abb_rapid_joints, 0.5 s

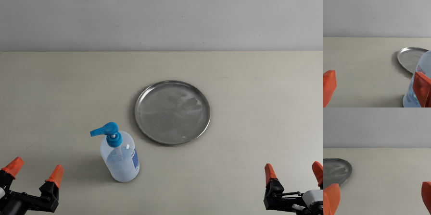R joints 4 -1 -1 -3 20 3, 179 -296 203, 98 4 -20, 5 -100 1, 99. L joints -14 0 0 5 19 -10, 175 265 200, 96 -20 -21, -19 -98 8, 96. Camera -1 -12 727, 54 1 -84, 2 -100 0
T_ROB_R: MoveAbsJ [3.7,-1.4,-1.3,-3.2,19.5,2.8], vmax, fine, tool0;
T_ROB_R: g_MoveTo 99.4;
T_ROB_L: MoveAbsJ [-14.1,0.4,0.2,4.6,18.5,-9.5], vmax, fine, tool0;
T_ROB_L: g_MoveTo 95.6;

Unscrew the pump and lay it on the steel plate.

T_ROB_L: MoveAbsJ [-36.4,4.6,-1.9,0.8,14.8,-2.8], vmax, fine, tool0;
T_ROB_L: g_MoveTo 77.7;
